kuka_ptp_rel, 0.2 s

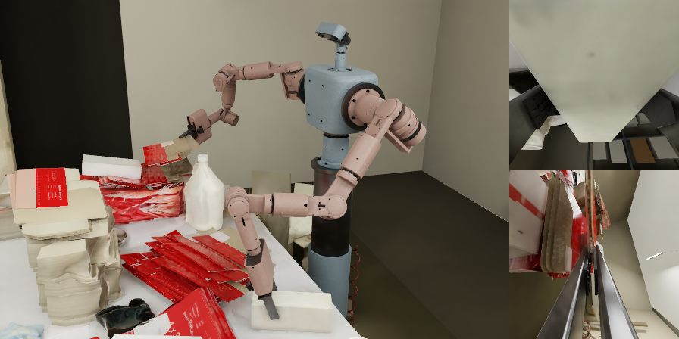R joints -15 44 -97 -65 -81 98 116, 471 -602 260, 77 63 -13, 21 -5 98, 3. L joints -131 -78 115 -60 -22 113 10, 459 509 61, -29 12 -95, -42 -91 1, 82. Camera 947 1676 941, -32 -88 -34, -94 34 0

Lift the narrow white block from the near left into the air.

R: PTP_REL {A1 1.41, A2 0.84, A3 -1.29, A4 -1.29, A5 0.30, A6 -2.62, A7 -3.82}
R: GRIP(0.0)
L: PTP_REL {A1 -0.06, A2 -0.17, A3 0.09, A4 0.15, A5 0.14, A6 0.01, A7 -0.26}
L: GRIP(41.5)
